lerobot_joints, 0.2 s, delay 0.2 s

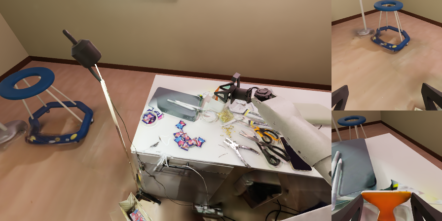R joints 21 -39 -30 88 -33 -13 37, 510 -641 116, 93 19 -31, 19 -98 -1, 59. L joints -32 4 3 -127 4 26 1, 440 249 87, 93 0 -36, -1 -100 -2, 89. Torso joints -345. Base. Head -40 48. Camera 185 8 697, 51 -43 -74, -64 -76 0
{"right_j1.pos": 21.0, "right_j2.pos": -38.6, "right_j3.pos": -30.5, "right_j4.pos": 88.1, "right_j5.pos": -33.0, "right_j6.pos": -12.5, "right_j7.pos": 36.8, "right_grip.pos": 66, "left_j1.pos": -31.9, "left_j2.pos": 4.2, "left_j3.pos": 3.0, "left_j4.pos": -126.9, "left_j5.pos": 3.6, "left_j6.pos": 26.4, "left_j7.pos": 0.9, "left_grip.pos": 99, "t1.pos": -345.0, "forward.pos": 0.0, "left.pos": 0.0, "turn_left.pos": 0.0, "pan.pos": -40.3, "tilt.pos": 48.1}

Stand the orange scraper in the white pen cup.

{"right_j1.pos": 20.5, "right_j2.pos": -38.5, "right_j3.pos": -29.8, "right_j4.pos": 87.2, "right_j5.pos": -32.7, "right_j6.pos": -11.8, "right_j7.pos": 36.8, "right_grip.pos": 60, "left_j1.pos": -31.9, "left_j2.pos": 4.2, "left_j3.pos": 3.0, "left_j4.pos": -126.9, "left_j5.pos": 3.6, "left_j6.pos": 26.4, "left_j7.pos": 0.9, "left_grip.pos": 99, "t1.pos": -345.0, "forward.pos": 0.0, "left.pos": 0.0, "turn_left.pos": 0.0, "pan.pos": -40.2, "tilt.pos": 48.1}
